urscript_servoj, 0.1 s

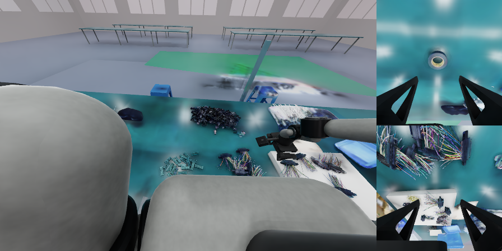R joints -77 79 -100 -108 -1 27 -50, 348 -388 170, -1 -18 -98, 100 -7 0, 89. L joints -54 78 -84 -83 -97 -38 6, 323 463 99, 8 0 -100, 1 100 0, 88. Torso joints 640. Base. Camera 61 62 650, 69 0 -73, 2 -100 1
servoj([-1.3456, 1.3718, -1.7405, -1.8871, -0.0240, 0.4752, -0.8672]) # right
rq_move(4) # right
servoj([-0.9507, 1.3623, -1.4584, -1.4571, -1.6989, -0.6629, 0.1035]) # left
rq_move(4) # left
set_torso([0.640])
set_base([0.000, 0.000, 0.0000])

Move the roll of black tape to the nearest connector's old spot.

rq_move(0) # right
servoj([-1.0006, 1.3969, -1.4637, -1.4914, -1.6976, -0.7000, 0.1035]) # left
rq_move(1) # left
